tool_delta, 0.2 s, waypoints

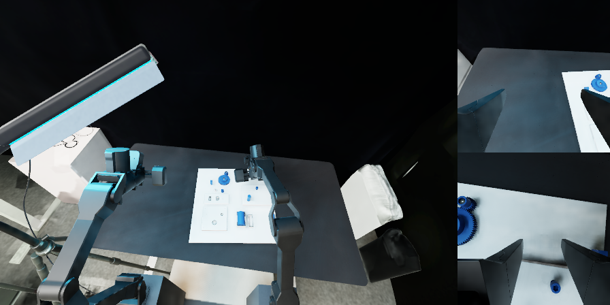R 124 796 546, -7 89 45, 99 0 16, 43. L -290 574 419, 5 63 78, 100 0 -6, 86. Camera 861, 1 75 66, 100 -1 0

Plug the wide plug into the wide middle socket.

R499513498499500502501 L500500500500500500501
